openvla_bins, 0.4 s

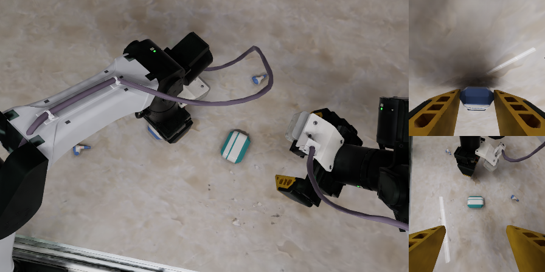R 145 28 634, -61 -13 78, 44 -88 20, 87. L -79 -28 777, -4 26 97, 70 70 -16, 44. Camera 769, 0 -23 -97

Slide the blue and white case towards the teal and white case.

128 128 128 128 128 128 242 128 133 126 132 130 188 0
